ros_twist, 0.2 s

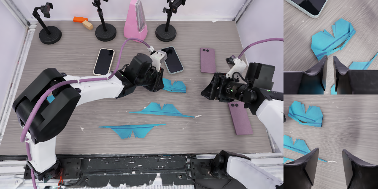R 278 -291 95, 57 32 -75, 8 -94 -34, 49. L 337 -105 48, 37 -72 -59, -65 -65 40, 13. Camera 15 -13 709, 38 -1 -92, 0 -100 1

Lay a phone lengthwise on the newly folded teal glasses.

right_twist: {linear: {x: -0.032, y: -0.069, z: -0.001}, angular: {x: -0.12, y: 0.07, z: 0.04}}
right_gripper: {position: 0.070}
left_twist: {linear: {x: -0.045, y: 0.060, z: 0.025}, angular: {x: -0.04, y: -0.17, z: -0.17}}
left_gripper: {position: 0.020}
